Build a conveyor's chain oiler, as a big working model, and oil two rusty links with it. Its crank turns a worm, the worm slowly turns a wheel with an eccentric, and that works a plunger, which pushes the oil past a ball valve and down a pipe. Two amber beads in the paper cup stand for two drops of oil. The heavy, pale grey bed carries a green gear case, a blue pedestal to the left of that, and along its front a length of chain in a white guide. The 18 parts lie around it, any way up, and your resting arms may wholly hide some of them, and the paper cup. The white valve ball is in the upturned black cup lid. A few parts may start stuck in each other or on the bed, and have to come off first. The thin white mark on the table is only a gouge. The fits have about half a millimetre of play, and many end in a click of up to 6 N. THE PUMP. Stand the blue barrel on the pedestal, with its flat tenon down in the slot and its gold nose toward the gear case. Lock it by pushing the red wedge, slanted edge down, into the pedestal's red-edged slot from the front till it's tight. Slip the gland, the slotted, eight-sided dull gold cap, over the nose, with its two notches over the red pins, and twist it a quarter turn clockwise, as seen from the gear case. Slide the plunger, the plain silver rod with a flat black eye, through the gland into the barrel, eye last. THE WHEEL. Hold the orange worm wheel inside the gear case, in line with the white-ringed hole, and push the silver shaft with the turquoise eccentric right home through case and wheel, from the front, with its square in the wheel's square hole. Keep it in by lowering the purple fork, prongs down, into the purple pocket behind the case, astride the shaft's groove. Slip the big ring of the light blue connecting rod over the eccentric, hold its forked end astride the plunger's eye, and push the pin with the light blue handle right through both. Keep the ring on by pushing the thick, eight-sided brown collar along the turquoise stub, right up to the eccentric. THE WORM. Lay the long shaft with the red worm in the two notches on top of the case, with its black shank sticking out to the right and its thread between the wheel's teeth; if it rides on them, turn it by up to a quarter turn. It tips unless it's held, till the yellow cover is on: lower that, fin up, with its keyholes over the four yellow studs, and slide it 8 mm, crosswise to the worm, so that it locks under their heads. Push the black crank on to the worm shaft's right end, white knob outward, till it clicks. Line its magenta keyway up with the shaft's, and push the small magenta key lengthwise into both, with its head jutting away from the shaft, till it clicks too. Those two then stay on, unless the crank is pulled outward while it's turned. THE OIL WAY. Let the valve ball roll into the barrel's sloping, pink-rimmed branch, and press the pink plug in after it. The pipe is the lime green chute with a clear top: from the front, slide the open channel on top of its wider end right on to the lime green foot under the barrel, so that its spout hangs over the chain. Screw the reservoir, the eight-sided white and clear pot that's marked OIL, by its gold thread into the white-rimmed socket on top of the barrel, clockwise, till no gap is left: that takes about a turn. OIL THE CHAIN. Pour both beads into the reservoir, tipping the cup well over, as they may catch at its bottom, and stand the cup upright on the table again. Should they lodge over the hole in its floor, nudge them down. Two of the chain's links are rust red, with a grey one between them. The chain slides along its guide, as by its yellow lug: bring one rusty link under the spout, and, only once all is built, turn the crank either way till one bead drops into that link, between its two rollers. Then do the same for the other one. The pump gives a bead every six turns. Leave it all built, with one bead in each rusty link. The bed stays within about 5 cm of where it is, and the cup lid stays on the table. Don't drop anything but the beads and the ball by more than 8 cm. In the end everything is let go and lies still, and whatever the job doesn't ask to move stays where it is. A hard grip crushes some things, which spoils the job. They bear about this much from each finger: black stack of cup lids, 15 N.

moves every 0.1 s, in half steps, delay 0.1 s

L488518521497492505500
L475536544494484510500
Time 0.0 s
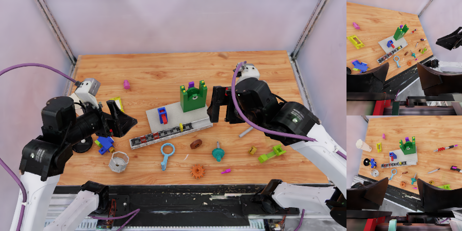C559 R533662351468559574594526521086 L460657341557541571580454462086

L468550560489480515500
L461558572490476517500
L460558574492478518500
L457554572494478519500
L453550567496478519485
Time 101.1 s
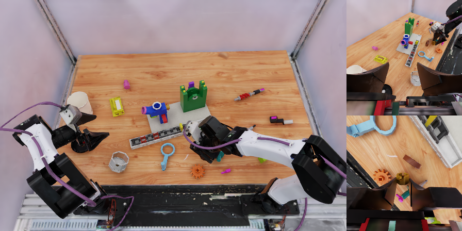C559 R523731342457586526550500586034 L432686353577520561562499422085

R499510502
R499516502499500497490
R496522502
R496522502
R495526502
R495528502
R495530502
R497534501
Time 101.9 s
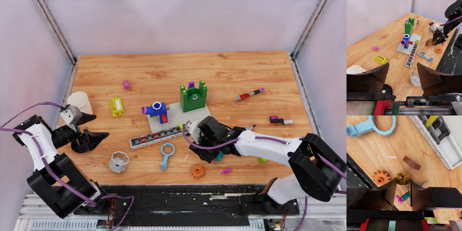C559 R522733342457586525550500586034 L432686353577520561562500422085

R501530498
R503528495
R507526492
R508526491
R509526489497498494490
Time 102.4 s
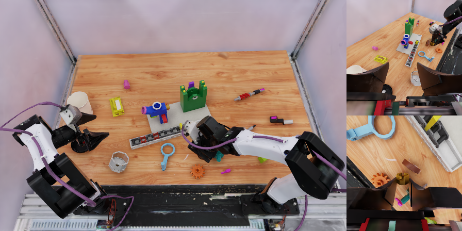C559 R521733343456586526550499586034 L432686353577520561562499422085

R510528490497498494490
R510526490497498494490
R509520492
R505510496
hold
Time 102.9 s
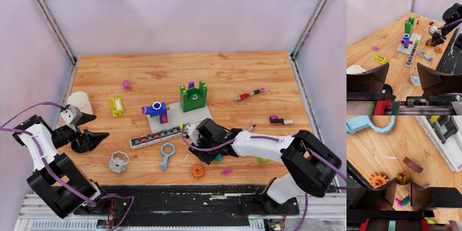C559 R522737342458587525550499587034 L432687353577520561562499422085

hold
hold
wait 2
R503500499500500500517
R501500498500500500517
R501500498500500500517
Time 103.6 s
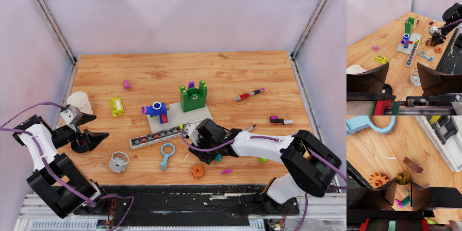C559 R522737342458587525550499587041 L432687353577520561562499422085

hold
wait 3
R500484500
R498470499
R500440500
R497408501
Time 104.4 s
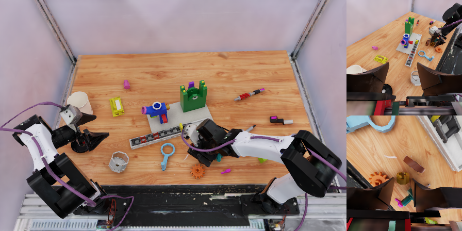C559 R523737341459588524549499587050 L432687353577520561562499422085

R492414507
R492436507
R501472498
R505488496
R500484500
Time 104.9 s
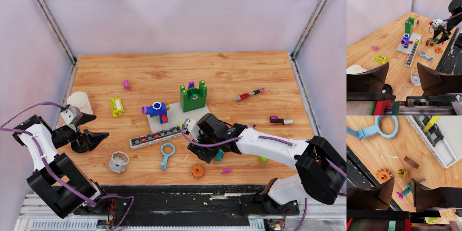C559 R522727342458587525549499587050 L432687353577520561562500422085

R495482504
R494482506
R493482508
R495490504
R499496502
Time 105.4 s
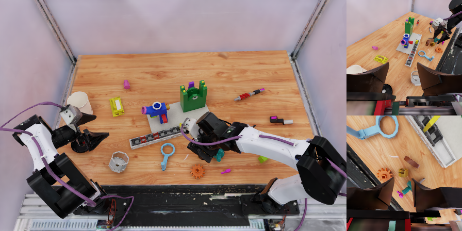C559 R522726342458587525549499587050 L432687353577520561562500422085

hold
R499496502
R499496502
hold
hold
hold
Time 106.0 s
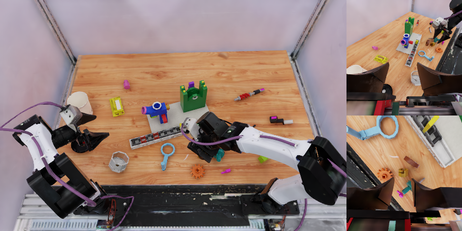C559 R522725342458587525549499587050 L432687353577520561562500422085

hold
R516486521499510506500 L513506498494508503500
R532470541499520513500 L525514496488518505500
R547454559500526521500 L536520493482526508500
R537462544499520518500 L529516493483522506500
R534462533499516518500 L526518491480522507500
R535466527499514518500 L525520489479522509500
R549458535499518522500 L533522486476526510500
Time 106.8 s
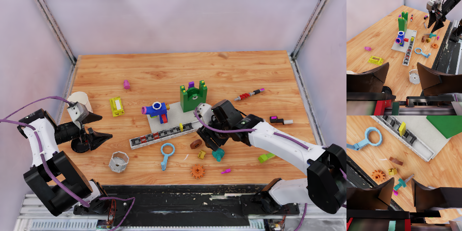C559 R530718351455582534563502578050 L436689353582528549552497415085

R540466532499514518500 L529518484478520506500
R538462526502512517536 L527518485479520509489
R540462523504510518536 L524520486478520511489
R554456526504516521526 L531522485477526512491
R545462523505514519500 L524518486481520510500
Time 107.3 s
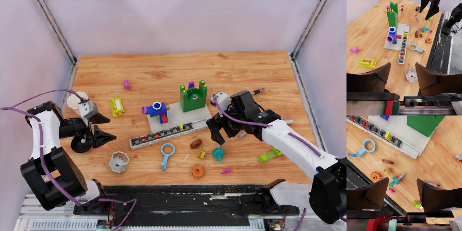C559 R540711358453577543573507568085 L442692351587536534539491409075

R541460516506512517500 L521518487481520512500
R543460513506510517500 L521518487480520514500
R557452516510514519500 L527520485479524516500
R548458516509512517500 L521518487481518512500
R543458508512510516500 L520520486482518515500
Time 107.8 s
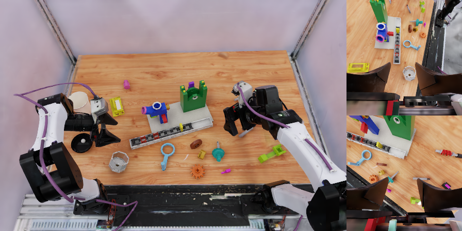C559 R552702363454569556582510556086 L446695350588545517526484405074

R545458505512510516500 L519520488483520518500
R560452504513514517500 L525520489484524521500
R548460504511512513500 L519518490486518517500
R544458500514510512500 L518520489486518517500
R544456495514510512500 L518520489486518520500
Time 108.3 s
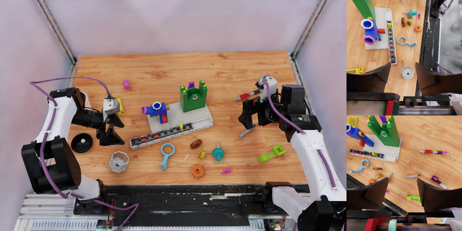C559 R564694365458560568589512545086 L451698348584554502515479403074

R558450491515514513500 L524520490484524523500
R545458493515510511500 L518516492489518519500
R539458488516508509500 L518516492490518522500
R540458481517510507500 L517520491489518524500
R554452478518514508500 L526520491490524526500
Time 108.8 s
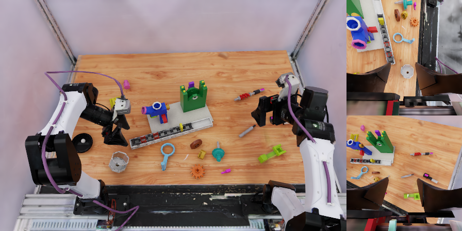C559 R575685364464551578593512535086 L455701348578562488505475403074

R561444473522518506500 L529524493490526529500
R554442469525516505500 L530524496492524530500
R545448468523514504500 L529522498494522531500
R542448462522516501500 L534522501497524533500
R540448458523516499500 L538524501501526535500
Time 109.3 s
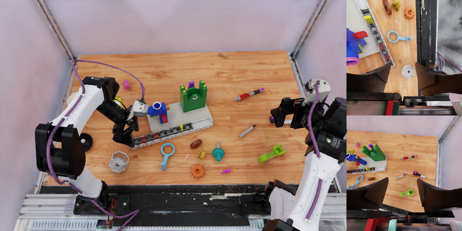C559 R589674358481538591598508517086 L461704347564572473491471405074

R532456463520514497500 L534522501503522531500
R526454457522516494500 L545522502506522533500
R522452453521516491500 L553522507511524534500
R516462463517512494500 L548518509509520528500
R507478479511504497500 L557520509513518526500
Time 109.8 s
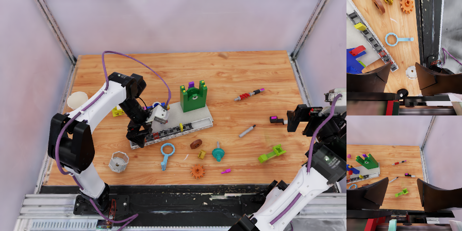C559 R598664348502524597600500498086 L472708347545582465478472407074

R492496498503492502500 L560520508516516525500
R490504506500490504500 L569518512518518524500
R494506506500492504500 L584516506521518519500
R497506505498494503500 L584516506522516515500
R497506505498494503500 L583514508523512513500
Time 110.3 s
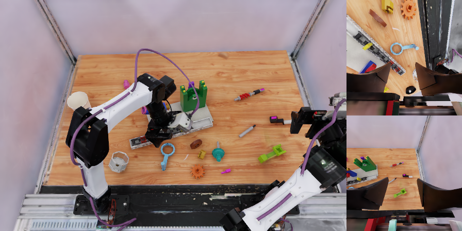C559 R598661346504520598600499496086 L486711348529590467467477409074

R500506504499494502500 L564510509520508509500
R500504504 L566512505519506506500
L568516497518506505500
L584516494520510505500
L572514495517508503500
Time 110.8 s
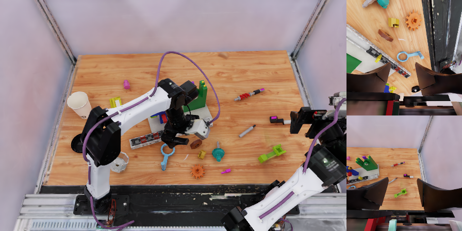C559 R597662346501521598600500499086 L500713348523594473460484410074

L569518491518506501500
L570520489519504499500
L579522487520506497500
L574520487517506498500
L560526488514504499500
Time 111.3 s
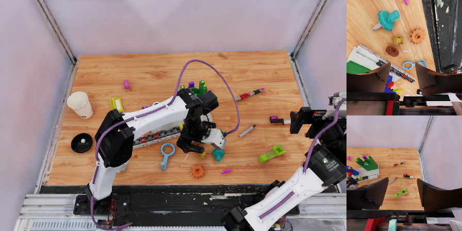C559 R597662347501521598600499499086 L515718343521596480452492413074

L544526495513500498500
L537528496511498497500
L535526495511500497500
L530526492508500498500
L523528492507500499500
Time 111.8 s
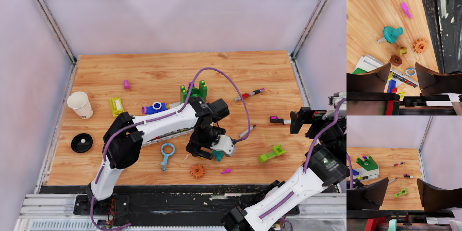C559 R597662347501521598600499499086 L521721342522596483450497413074

L518526492506500501500
L514526492506500501500
L513528489
L511528488
L507526488
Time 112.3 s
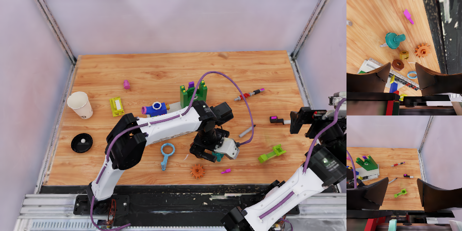C559 R597662347501521598600499499086 L525723342524596486449500414074

L501522489
L498518492
L498518492
L496518491
L496518491
